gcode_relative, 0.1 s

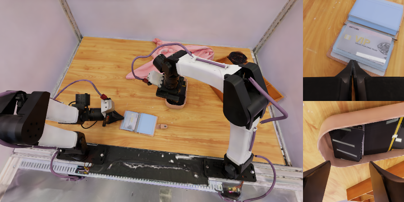R 303 -76 77, 17 -1 -99, 97 -18 17, 65. L 181 173 21, 27 -90 -33, -96 -29 -1, 0. Camera -116 -3 714, 50 5 -86, 11 -99 0

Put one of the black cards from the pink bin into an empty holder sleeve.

T1 G91 G1 X0.0 Y0.2 Z-3.1 A0.1 B-0.2 C-0.1 S65.0
